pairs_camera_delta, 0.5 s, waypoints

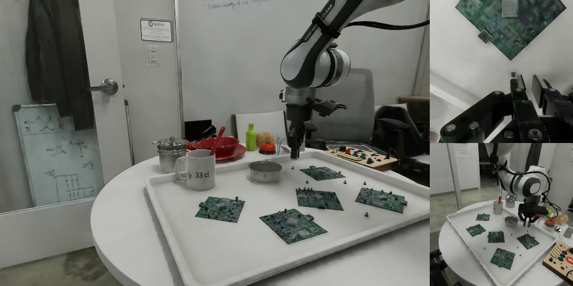R 257 38 809, 1 96 27, -55 23 -80, 13. Camera 305, -2 -97 -25

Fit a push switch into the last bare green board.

position x=-7 y=+7 z=+23 rotation rx=-1.5 ry=-1.4 rz=-1.1 grip=-1
